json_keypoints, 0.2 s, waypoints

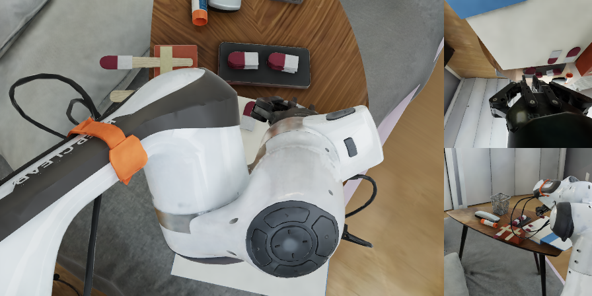R 534 -592 51, 62 -16 -77, 30 95 5, 25. Camera 299 -480 629, 27 0 -96, 10 -99 3
{"arm": {"points": [459.5, -573.1, 142.7, 527.7, -613.2, 49.8, 541.0, -570.6, 51.8]}}

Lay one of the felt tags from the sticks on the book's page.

{"arm": {"points": [459.3, -605.0, 110.9, 537.6, -620.9, 20.8, 540.3, -601.1, 21.9]}}
